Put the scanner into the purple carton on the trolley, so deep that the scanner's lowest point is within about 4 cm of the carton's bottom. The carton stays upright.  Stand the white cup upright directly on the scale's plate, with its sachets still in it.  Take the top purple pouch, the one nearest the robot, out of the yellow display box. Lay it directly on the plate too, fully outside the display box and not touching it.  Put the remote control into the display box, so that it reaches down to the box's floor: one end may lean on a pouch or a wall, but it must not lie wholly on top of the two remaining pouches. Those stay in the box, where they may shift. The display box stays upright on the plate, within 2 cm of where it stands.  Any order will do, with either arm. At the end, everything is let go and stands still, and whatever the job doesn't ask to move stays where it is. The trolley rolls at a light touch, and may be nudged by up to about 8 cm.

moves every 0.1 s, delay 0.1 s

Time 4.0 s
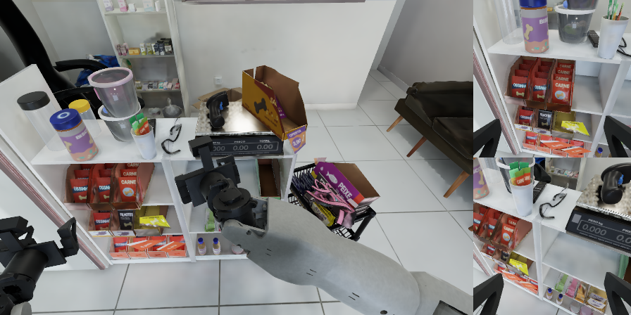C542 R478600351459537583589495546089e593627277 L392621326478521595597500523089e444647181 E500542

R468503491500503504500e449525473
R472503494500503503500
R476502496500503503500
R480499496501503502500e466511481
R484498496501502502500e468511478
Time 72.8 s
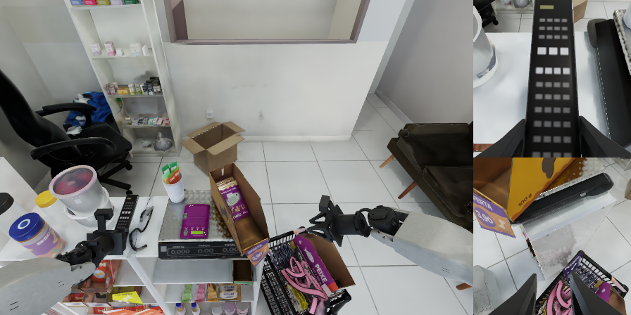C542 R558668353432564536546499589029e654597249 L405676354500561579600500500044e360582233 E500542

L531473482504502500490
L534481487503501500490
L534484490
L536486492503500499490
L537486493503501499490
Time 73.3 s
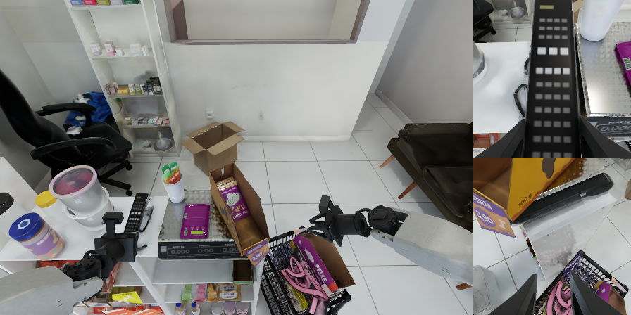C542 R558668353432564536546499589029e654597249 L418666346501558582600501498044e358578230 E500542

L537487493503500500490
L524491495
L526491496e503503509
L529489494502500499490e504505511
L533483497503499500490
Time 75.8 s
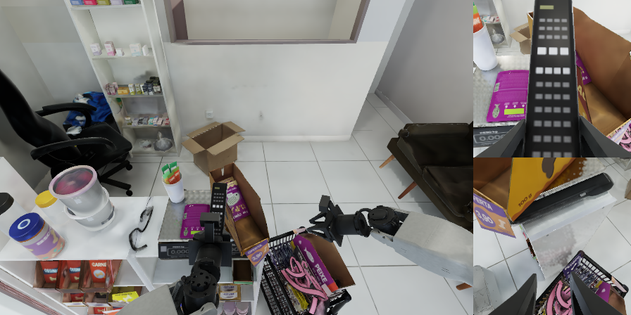C542 R558668353432564536546499589029e654597249 L486646337505545589600499494044e397634225 E500542

L537499521498489501490e630561468
L536500522498489500490e625551473
L534502522498490500490e617543477
L531502521498492500490e609534480
L527502519498493500490e598527482
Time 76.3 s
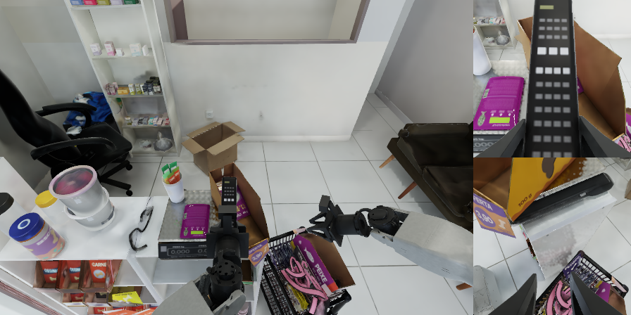C542 R558668353432564536546499589029e654597249 L494646342500544590600500500044e418647220 E500542

L524502516498494499490e587520483
L518502511498495499490e573514483
L514502508498496499490e561509484
L512502505498497499490e548505487
L510501504e536502491
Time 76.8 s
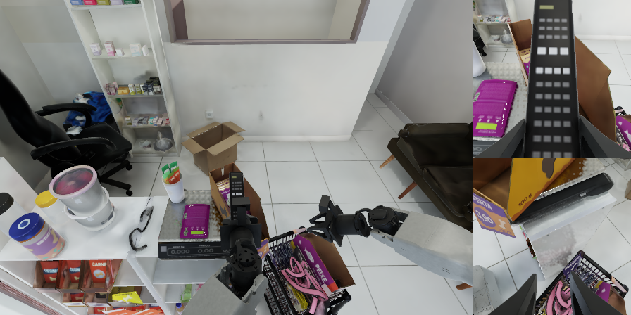C542 R558668353432564536546499589029e654597249 L502646348494545589600501506044e445654215 E500542

L508500504
L501499502
L497499501e511499493
L496499500e510499493
L498500499
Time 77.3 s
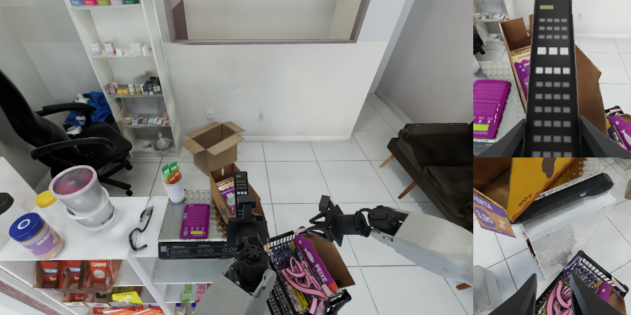C542 R558668353432564536546499589029e654597249 L504646350494546589600501507044e455655213 E500542

L502500498
hold
L497499500
L498499500
hold
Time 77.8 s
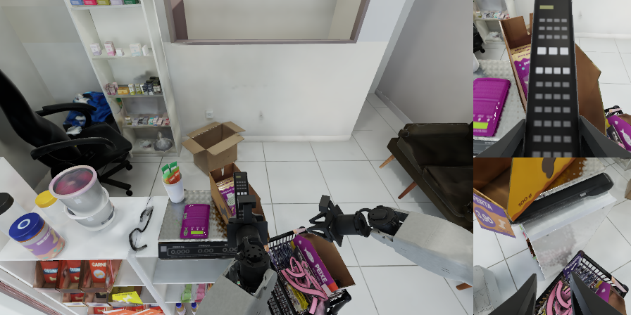C542 R558668353432564536546499589029e654597249 L505647349494546589600500507044e457655212 E500542

L499498500
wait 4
B499495500
B497490500
B496486500
B494483500
B493482500
B493482500
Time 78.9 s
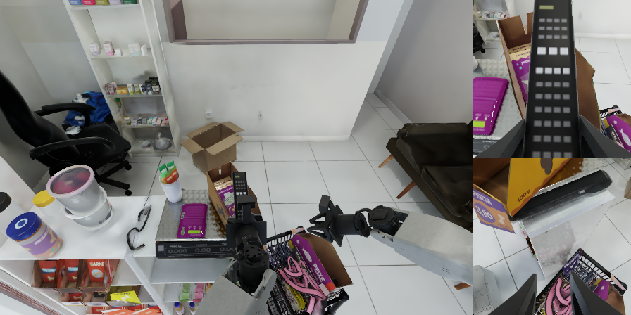C542 R559668352432564536546499589029e655597248 L505646348493546589600500507044e458655211 E500542

B493482500
B493482500
B493482500
B493482500
B493482500
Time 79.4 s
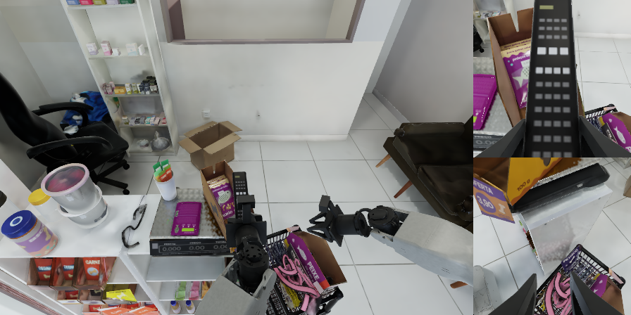C542 R556667352432564535546499589029e652597248 L502646348493546589600500508044e456655210 E500542

B493482500
B494487500
B496492500
hold
hold
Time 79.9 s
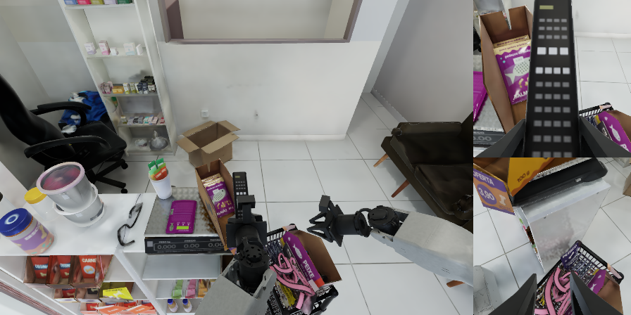C542 R562669351432564535545499589029e659598248 L508648347493546589600500508044e463656209 E500542

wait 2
L499500502501498500490
L498501503501496500490
L495505506500492500490e531498494
Re500498501 L497504505500494500490e522498497
L499506505500491499490
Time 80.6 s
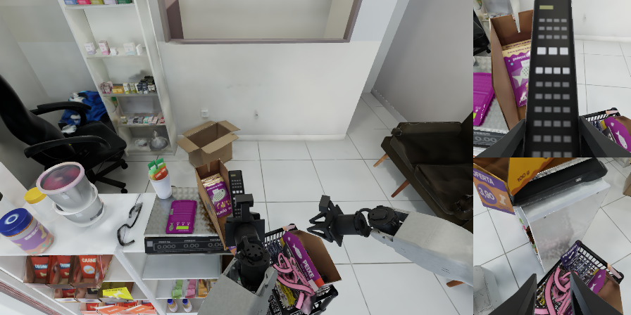C542 R562669351432564535545500589029e659598248 L506648349486544588599501515044e467656209 E500542

R500498500 L497515510500490499490
R500497501 L490519516500487500490
R500498501 L492525518499489499490
Re500499500 L498514511499495499490e503498512
L498517511499496499490
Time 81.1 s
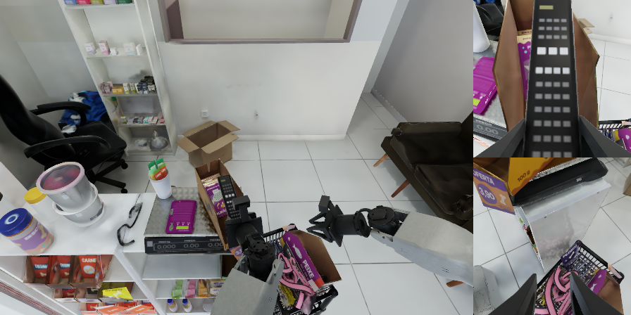C542 R562669351432564535545500589029e659598249 L503658353472547584595501531044e476656210 E500542

L496508509
L495518510499497501490
L497529509498497500490
L499520507
L501519505499498499490
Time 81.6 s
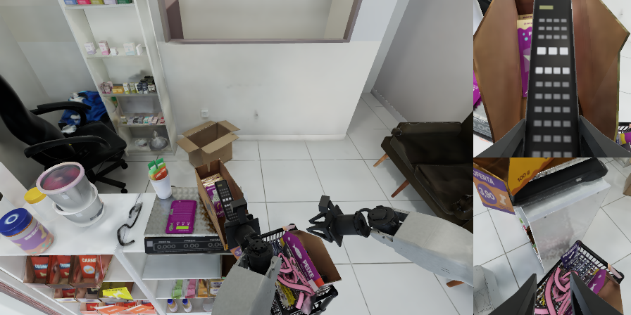C542 R562669351432564535545500589029e659598249 L501668357468548582593501536044e476655214 E500542

L500521505
L500522505499499499490
L500520504
L499515503e506498501
L500509504e506498501
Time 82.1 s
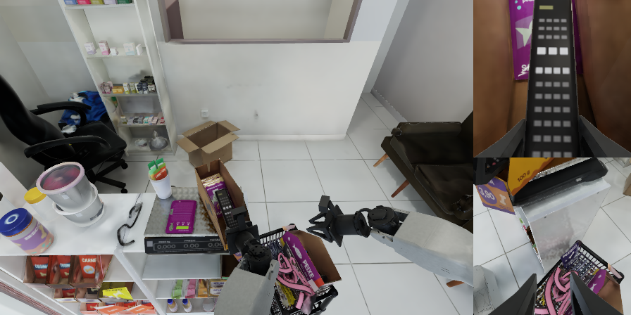C542 R562669351432564535545500589029e659598249 L501680358467550580593501537044e477655214 E500542

L500505502
L501505501
L501503500500499500514
L500501500500499500509
L501502500500500500507
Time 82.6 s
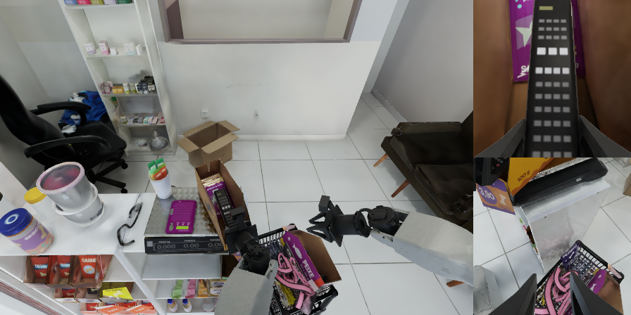C542 R562669351432564535545500589029e659598249 L500680359467549581592500538048e478655215 E500542

L500502500
hold
hold
hold
hold
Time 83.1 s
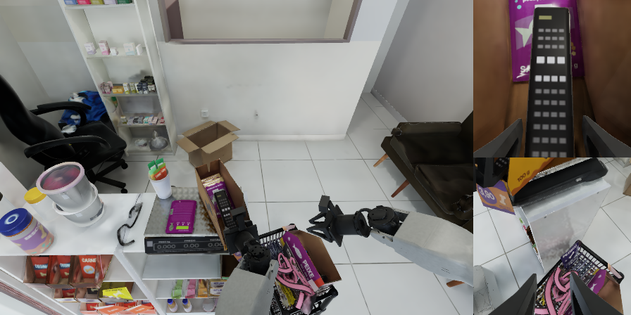C542 R562669351432564535545500589029e659598249 L500680359466548581592500538051e478655215 E500542

L501498499
L502495497
Re500499500 L501496498e493500501
L502489496
Re500499500 L502490497e494500499
L501486495e499499497
L502478492500502500500
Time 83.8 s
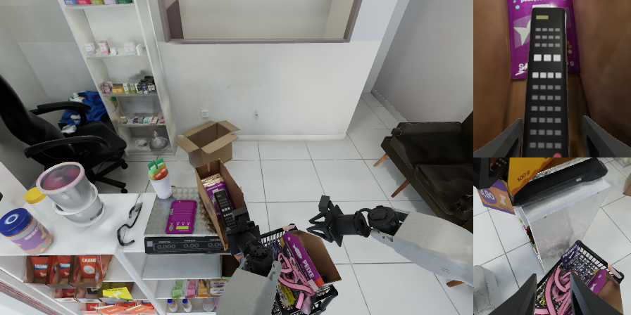C542 R562669351432564535545500589029e659598249 L502679358467549580592500538051e477655214 E500542

L502471489500504500500
L502470486501509500500
L499472486500513500500
L494475487500514501500e482500481
L492477489501513501500e484499482
